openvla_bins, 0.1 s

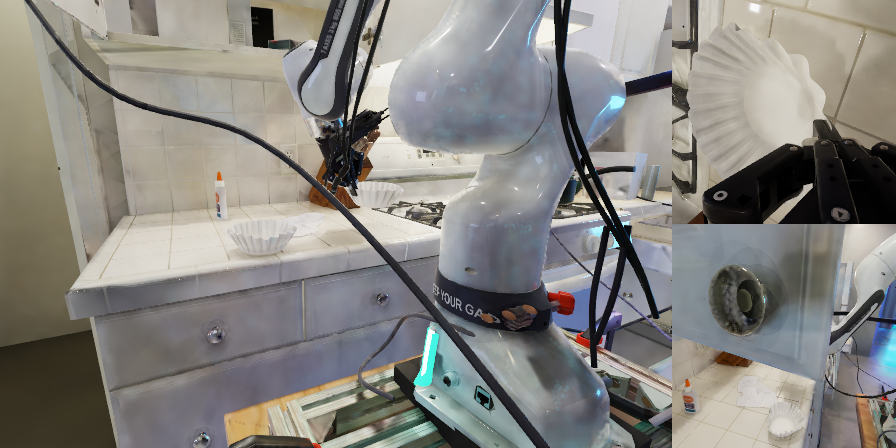R 46 -83 850, 37 78 51, -68 60 -41, 1. Camera 234, 0 -97 -24

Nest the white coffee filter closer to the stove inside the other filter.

119 130 120 128 122 127 0
